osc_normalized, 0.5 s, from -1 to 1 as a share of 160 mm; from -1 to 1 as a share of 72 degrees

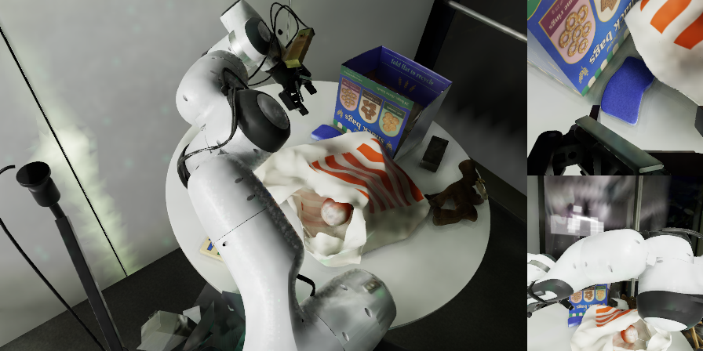R 673 265 139, 15 -64 -76, -99 -12 -9, 87. Camera -213 -4 868, 60 28 -75, 44 -90 2

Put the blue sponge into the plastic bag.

[0.123, -0.128, -0.308, 0.010, 0.008, -0.011, -1.00]
